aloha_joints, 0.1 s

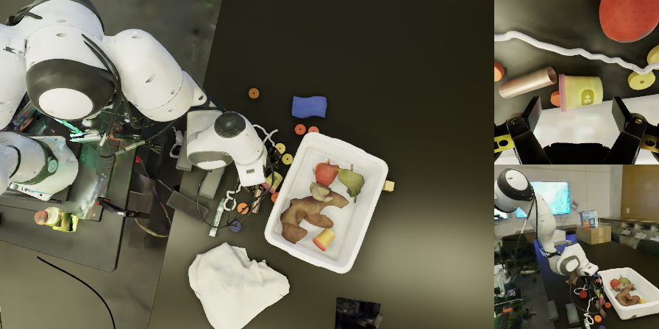R joints 39 50 -24 -121 9 183 43, 608 92 58, 35 -18 -92, 46 89 0, 83. Camera 568 -47 1139, -3 15 -99, 98 18 0
[0.678, 0.877, -0.418, -2.110, 0.164, 3.189, 0.754, 0.94]

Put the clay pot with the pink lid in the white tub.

[0.640, 0.959, -0.398, -2.031, 0.164, 3.214, 0.756, 0.94]
